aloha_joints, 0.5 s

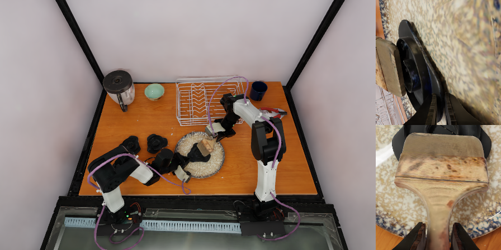R joints 13 118 93 -72 -25 -105, 333 -144 76, -23 39 -89, 88 48 -2, 18. L joints -48 103 24 47 9 96, 247 1 18, 46 -72 -52, -28 44 -85, 6. Camera -155 -12 967, 54 1 -84, -1 -100 -2
[-0.830, 1.795, 0.424, 0.821, 0.159, 1.669, 0.07, 0.228, 2.061, 1.617, -1.260, -0.441, -1.838, 0.21]

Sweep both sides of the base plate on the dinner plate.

[-0.830, 1.795, 0.424, 0.822, 0.159, 1.669, 0.03, 0.085, 2.067, 1.673, -1.320, -0.424, -1.856, 0.00]
